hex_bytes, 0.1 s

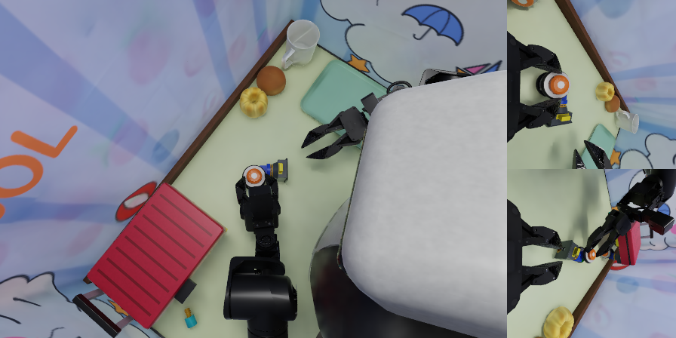R 148 764 211, -79 50 -35, -40 -1 92, 25. L 5 787 140, -9 63 77, 99 0 12, 52. Camera 871, 0 98 21, 100 0 0

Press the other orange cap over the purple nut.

800800800800800800B998178057F38008008006FA
